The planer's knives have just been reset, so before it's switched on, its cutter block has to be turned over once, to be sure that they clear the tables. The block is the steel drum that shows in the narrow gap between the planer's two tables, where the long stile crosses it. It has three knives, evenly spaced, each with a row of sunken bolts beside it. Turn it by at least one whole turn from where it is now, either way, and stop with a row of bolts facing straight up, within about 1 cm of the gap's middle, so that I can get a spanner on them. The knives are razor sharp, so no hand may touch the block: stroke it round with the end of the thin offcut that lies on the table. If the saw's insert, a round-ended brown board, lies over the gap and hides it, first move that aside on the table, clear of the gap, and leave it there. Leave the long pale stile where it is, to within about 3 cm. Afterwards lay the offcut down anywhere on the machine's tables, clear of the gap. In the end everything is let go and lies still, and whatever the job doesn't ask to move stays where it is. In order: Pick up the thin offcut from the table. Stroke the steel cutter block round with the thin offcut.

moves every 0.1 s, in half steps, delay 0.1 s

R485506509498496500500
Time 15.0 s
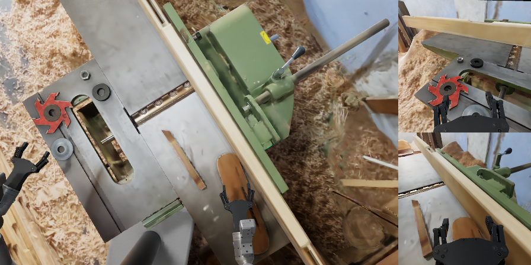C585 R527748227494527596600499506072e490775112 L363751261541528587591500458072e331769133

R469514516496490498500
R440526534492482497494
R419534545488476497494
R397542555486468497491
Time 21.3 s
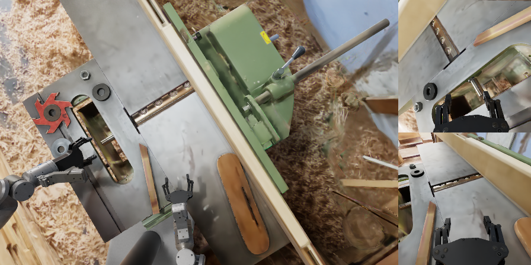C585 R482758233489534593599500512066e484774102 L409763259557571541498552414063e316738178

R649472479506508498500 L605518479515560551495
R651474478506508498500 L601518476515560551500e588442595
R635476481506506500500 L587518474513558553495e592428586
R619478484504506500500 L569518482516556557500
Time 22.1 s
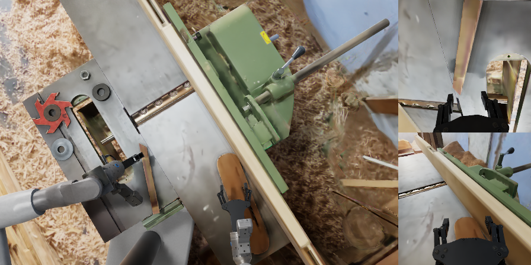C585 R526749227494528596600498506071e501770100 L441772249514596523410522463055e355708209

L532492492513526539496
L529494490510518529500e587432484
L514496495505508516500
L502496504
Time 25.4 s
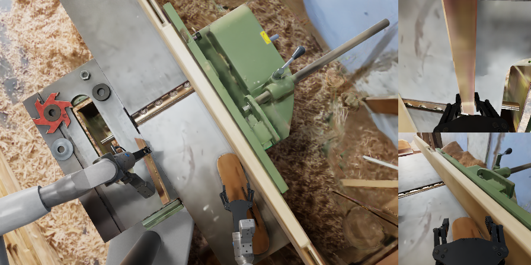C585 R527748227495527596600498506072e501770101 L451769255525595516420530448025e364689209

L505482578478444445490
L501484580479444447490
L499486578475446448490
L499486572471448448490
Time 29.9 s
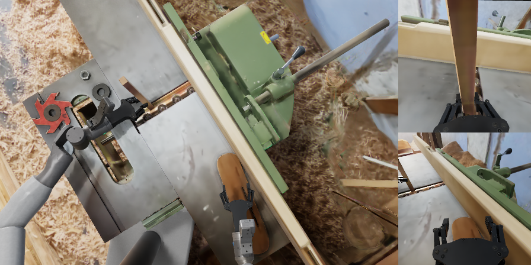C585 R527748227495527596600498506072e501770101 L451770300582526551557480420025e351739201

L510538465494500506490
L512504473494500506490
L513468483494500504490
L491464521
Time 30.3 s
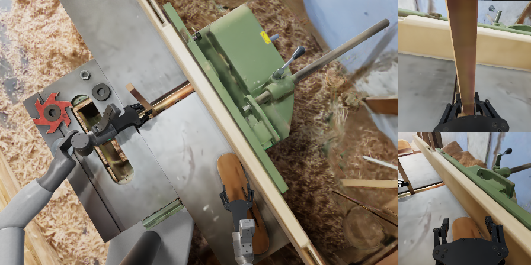C585 R527748227495527596600498506072e501770101 L454771295581530550557479421025e350740200

L479474547
L464498558
L476520532
L492538504
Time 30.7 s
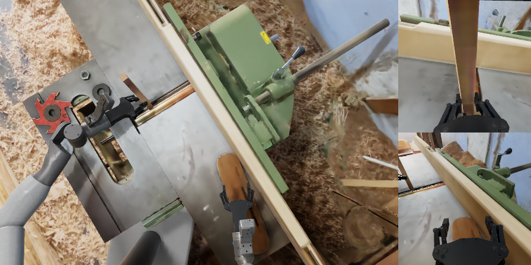C585 R527748227495527596600498506072e501770101 L450767303581530550557479421025e352736202

L499548486
L497544484
L501538478
L506536474496502506490e495522486
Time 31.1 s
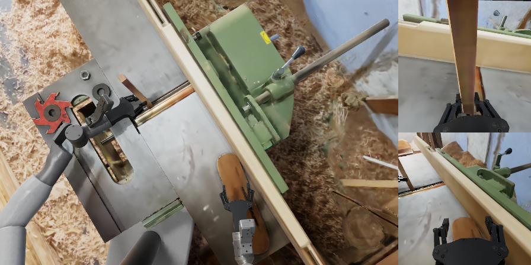C585 R527748227495527596600498506072e501770101 L450770303581527552557479421025e353738202

L510536467494504506490e495522486
L512538465492502504490
L514538461492502504490
L514536461492502504490
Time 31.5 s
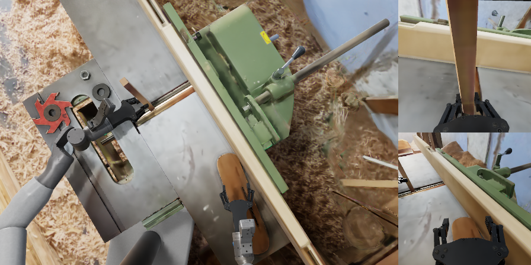C585 R527748227495527596600498506072e501770101 L452770299581527552557480420025e351741200

L514504471494502506490
L513468483496500506490
L493464520
L479476547
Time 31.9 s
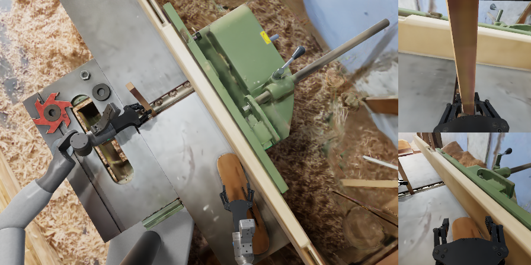C585 R527748227495527596600498506072e501770101 L454769295581531550557479421025e350741200

L464498560
L476520532
L492538504
L499548486
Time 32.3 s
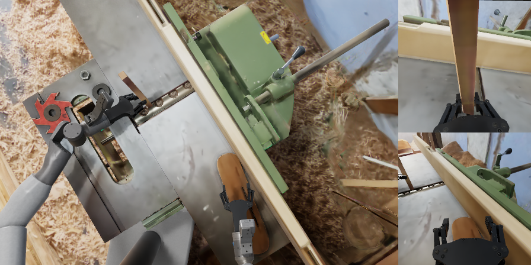C585 R527748227495527596600498506072e501770101 L450770303581530550557479420025e353738202

L497544484
L501540478
L504538472494502504490
L510538467494502504490
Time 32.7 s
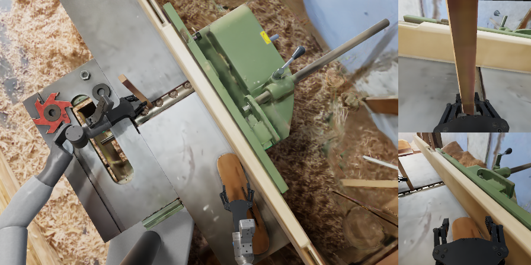C585 R527748227495527596600498506072e501770101 L450770302581527552557480420025e353740201

L512538465494502504490
L512538463494504506490
L510538465492502506490
L510502475494500506490e496512492
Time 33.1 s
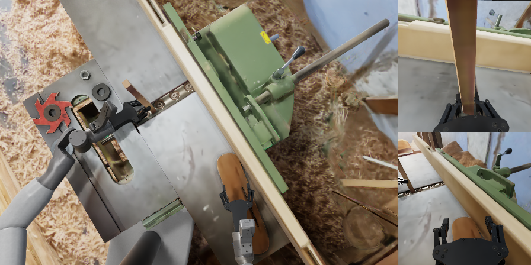C585 R527748227495527596600498506072e501770101 L453770297582527551556479420025e351741200

L513468483496500506490e496502498
L493464520
L479476547
L466498558
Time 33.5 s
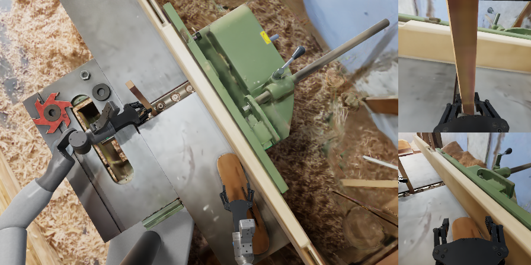C585 R527748227495527596600498506072e501770101 L454767297582530549556479420025e352741200

L476520532
L492538504
L497546488
L497544482
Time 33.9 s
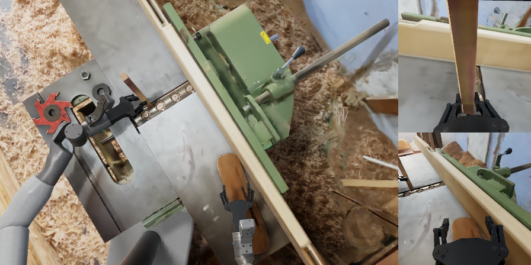C585 R527748227495527596600498506072e501770101 L450770303581529550557480420025e354740201

L501540478
L506538474494502504490
L510538467492502504490
L512538463492502504490
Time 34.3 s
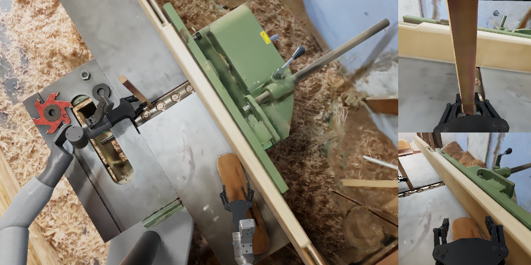C585 R527748227495527596600498506072e501770101 L451770302581527552557480420025e353741200

L512538463494502506490
L510536465494502506490
L510504475494502506490
L513468483496500504490
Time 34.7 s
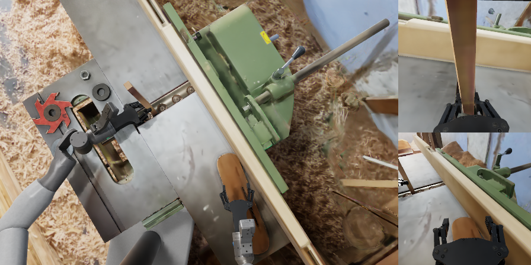C585 R527748227495527596600498506072e501770101 L454771296582528550556479420025e352743199

L508464496e500502500
L510476495e504506498
L504498496
hold
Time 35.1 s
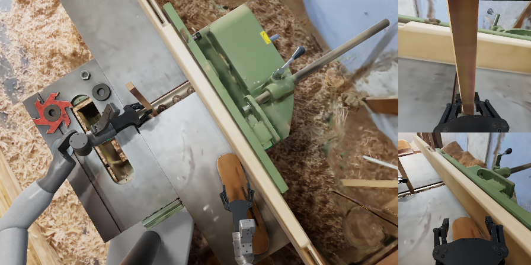C585 R527748227495527596600498506072e501770101 L455767295581530550557479420025e351743199

hold
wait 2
L484502527
L469504552
L460504565500498502490
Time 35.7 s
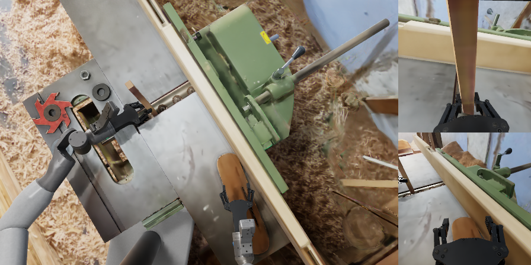C585 R527748227495527596600498506072e501770101 L454767297582530549556479420025e352742199

L476522534
L490538507
L499546488
L499542484
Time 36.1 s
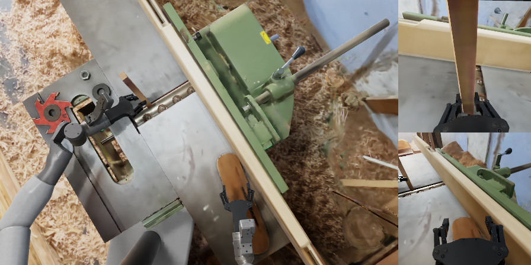C585 R527748227495527596600498506072e501770101 L449770303581529550557479420025e355740201

L503540478
L506540474494502506490
L510540467492502506490
L512540465492502506490
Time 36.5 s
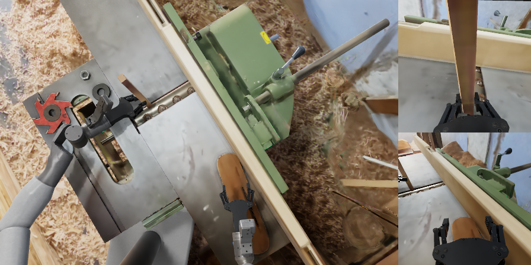C585 R527748227495527596600498506072e501770101 L450770303581527552558480421025e354742200

L514542463492504506490
L512542465492504506490
L508540471494502506490
L504534476494500506490
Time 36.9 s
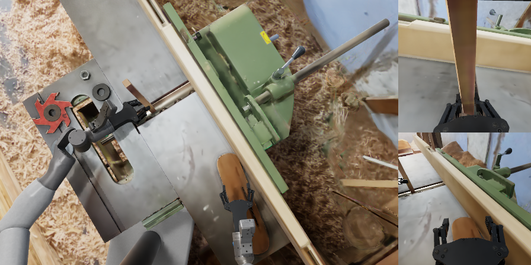C585 R527748227495527596600498506072e501770101 L453770298582527550556479420025e353743199

L505502484494500506490
L507470492496500506490
L490468525e511488509
L477476552e525482516
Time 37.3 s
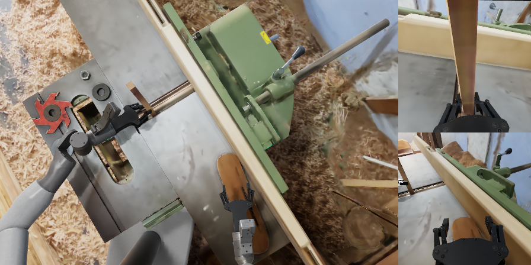C585 R527748227495527596600498506072e501770101 L454769296581532549557479420025e352743199

L466498560
L478518531
L492538504
L497548488
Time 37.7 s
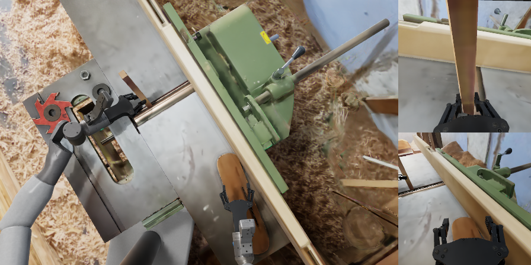C585 R527748227495527596600498506072e501770101 L450769303581530550557479420025e355741201

L497542486
L501540480
L506538474494500504490
L510538469494502504490
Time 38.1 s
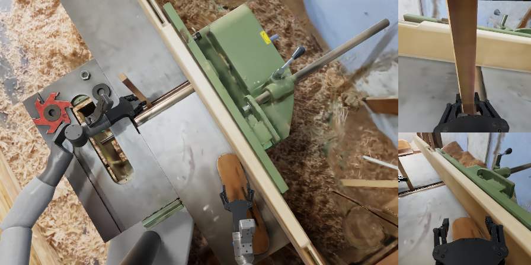C585 R527748227495527596600498506072e501770101 L450770303581527552557480420025e355743200

L512540465494504504490
L514540465492504506490
L514542465492502506490
L512538467494502506490
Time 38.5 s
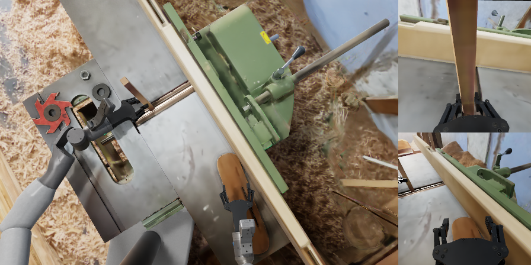C585 R527748227495527596600498506072e501770101 L452770300582527551557480420025e354744198

L508534471494502506490
L507502482494500506490
L507468492496500504490
L490470525
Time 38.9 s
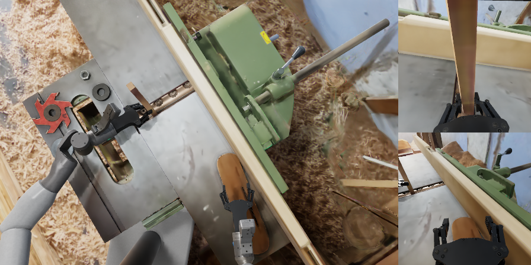C585 R527748227495527596600498506072e501770101 L454771295581531550557479420025e353745198

L477478552
L466498560
L478520531
L492540504
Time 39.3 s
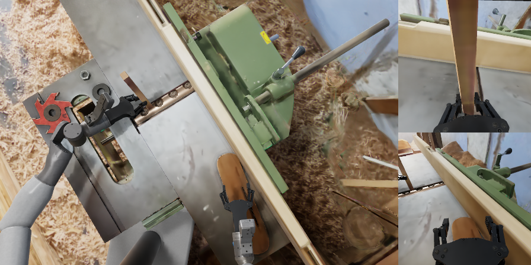C585 R527748227495527596600498506072e501770101 L450768304581530550556479420025e355741201

L497548488
L497542484
L501540478
L506540474494500506490e497524484
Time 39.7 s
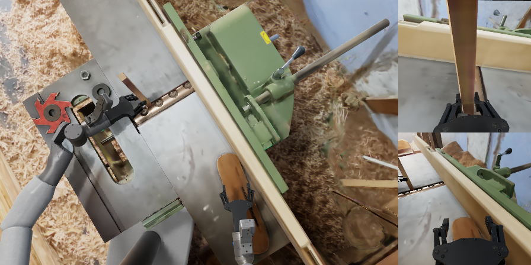C585 R527748227495527596600498506072e501770101 L449770303582527551557480420025e355742200

L510540469492502506490e499524484
L512540465492502504490
L514542465492502504490
L512544465492504506490
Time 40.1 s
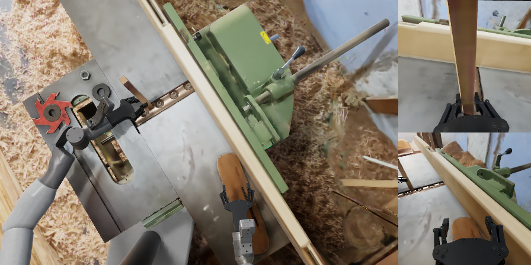C585 R527748227495527596600498506072e501770101 L451770301581526552557480420025e355745198

L508540469494502506490
L504534476495500508490
L507502484494500506490
L508468494496500506490
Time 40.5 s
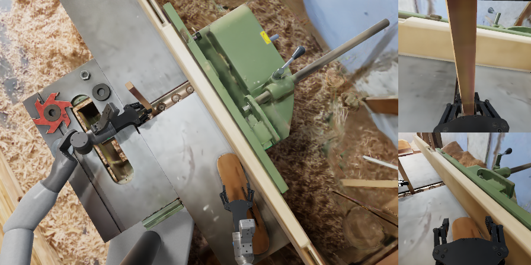C585 R527748227495527596600498506072e501770101 L454771296582529550556479420025e354747197

L490468525
L477476552
L464498560
L478522529
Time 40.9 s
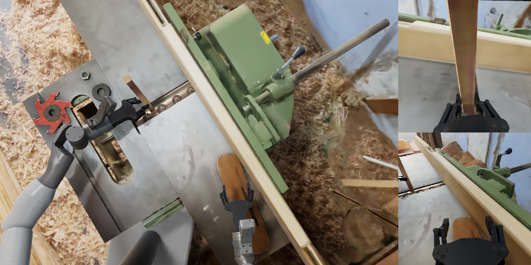C585 R527748227495527596600498506072e501770101 L451768301582531549556479420025e355743199

L492540504
L499548488
L499542484
L503540478
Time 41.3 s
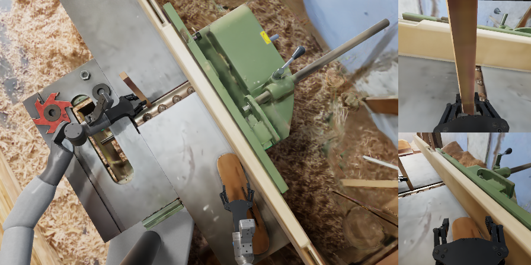C585 R527748227495527596600498506072e501770101 L450770304582528550557480420025e356743200

L506540474494500504490
L510540467494502504490
L514540465492504504490
L514542465492504506490
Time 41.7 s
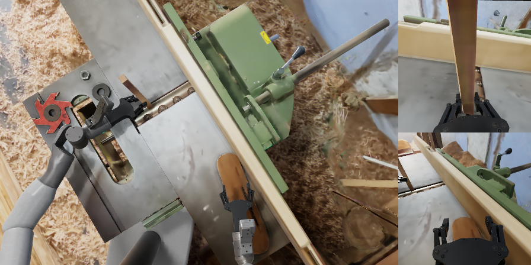C585 R527748227495527596600498506072e501770101 L450770302581526552557480420025e355745198

L510542467492502506490
L506540472494500506490
L504534476494500506490
L505502486494500506490
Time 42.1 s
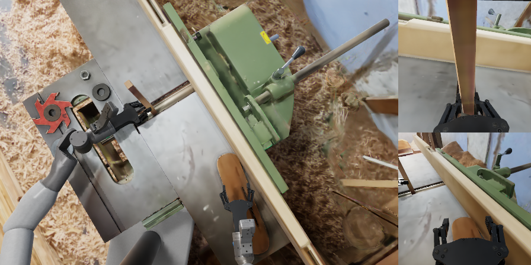C585 R527748227495527596600498506072e501770101 L454771296582527550556479420025e354747197

L506468494496498506490
L504468500
L508476499e506504500
L502496498e506508496
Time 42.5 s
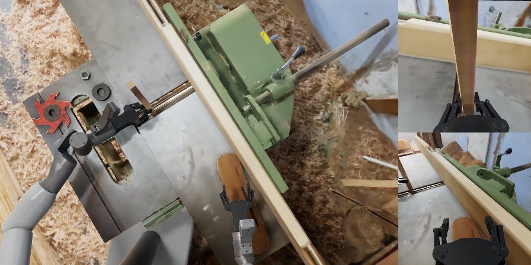C585 R527748227495527596600498506072e501770101 L455768295581531550557479421025e353746197

hold
hold
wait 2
L486500525
L469500552502500498490
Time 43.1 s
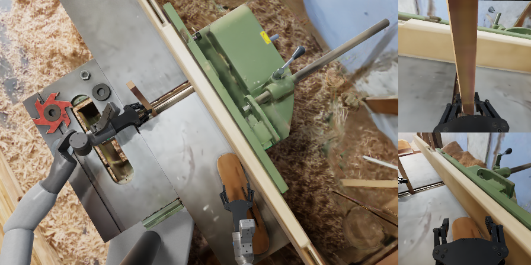C585 R527748227495527596600498506072e501770101 L455768295581531550557479420025e354746197

L462500561
L478522529
L492540503
L497548488
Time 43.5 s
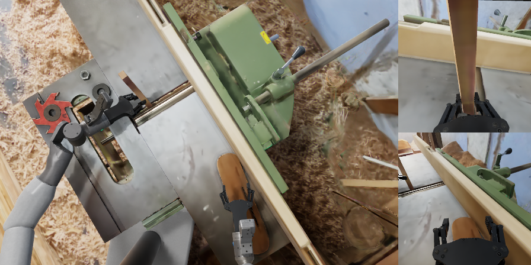C585 R527748227495527596600498506072e501770101 L450769303581529551557479420025e357743200

L495544486
L499542480
L504540474494500504490
L508540469494502504490
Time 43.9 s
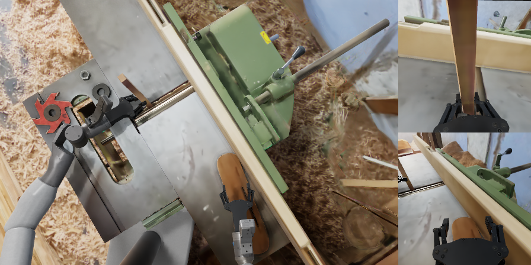C585 R527748227495528596600498506072e501770101 L450770303581526552557480420025e356745198

L510542467492502504490
L510542467492502506490
L508544469492502506490
L504540474492500506490
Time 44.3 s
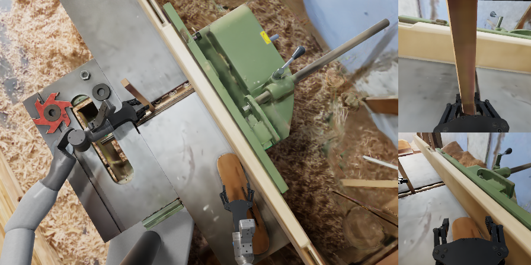C585 R527748227495528596600498506072e501770101 L453770299582525551556480420025e355747197

L503534478494500506490
L503500486496500506490
L504466496496498506490
L504468500
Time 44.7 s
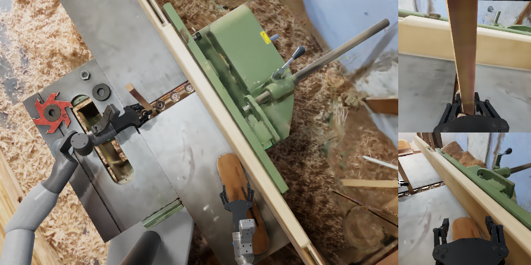C585 R527748227495528596600498506072e501770101 L454771295581530550557479420025e354748196

L506476500e506504498
L502496498e506508496
hold
hold
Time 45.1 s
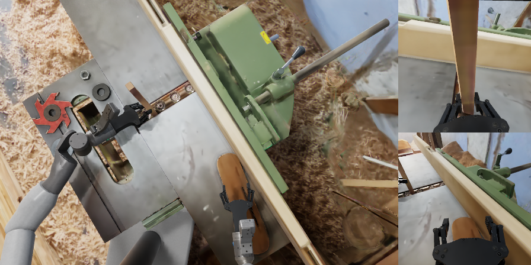C585 R527748227495528596600498506072e501770101 L455768295581530550557479420025e354748196

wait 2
L498482494502504504490
L495462488503508508490
L480446463506522528490
L466444438509536548490
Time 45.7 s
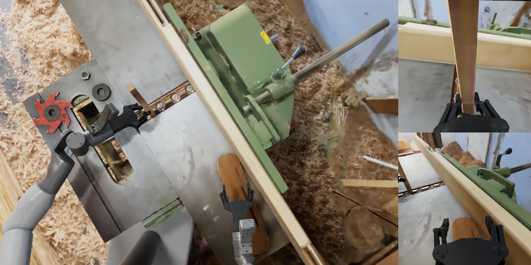C585 R527748227495528596600498506072e501770101 L454764292582535546553483417025e352745197

L445450423510538559490
L432466414508538568490
L426486407507536572490
L422496407507534574490
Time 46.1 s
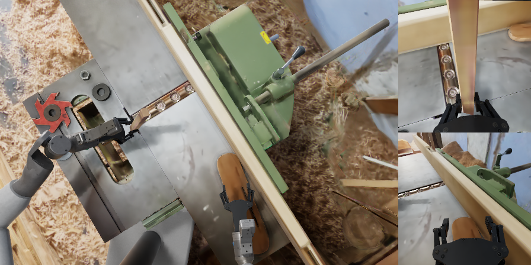C585 R527748227495528596600498506072e501770101 L442758274569568526531505405025e342727203

L428512402507538572490
L432522400508540570490
L429534398506542570490
L427540396504544570490
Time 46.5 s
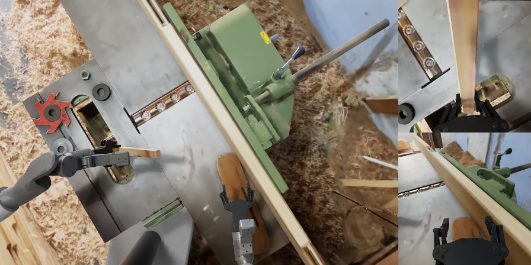C585 R527748227495528596600498506072e501770101 L428762253532593515498516401025e339706205

L424542403504542564490
L422544407502538560490
L427544422501530552490e540424497
L438542434501526546490e548432497
